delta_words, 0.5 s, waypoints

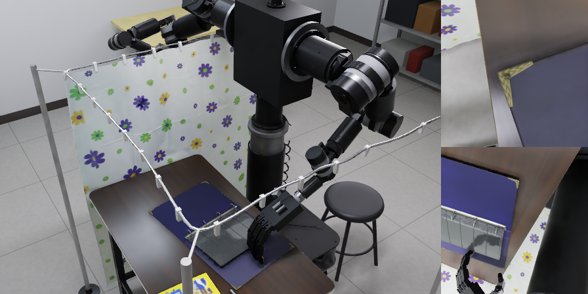R -249 1035 2069, 0 100 3, 97 1 -25, 117, tips -37 85 167, 69 210 227, 65 238 202, 64 257 169. L 231 1320 1340, -49 68 55, 16 -55 82, 117, tips -31 -93 163, 53 -217 211, 49 -244 186, 45 -261 153. Camera 1386, 0 56 83, 100 0 0

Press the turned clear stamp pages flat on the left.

Rt500500500i499500500m501500500r499500500 L left 6 up 9 away 5 tipaway 0 open 1t500500500m500500500r499500500
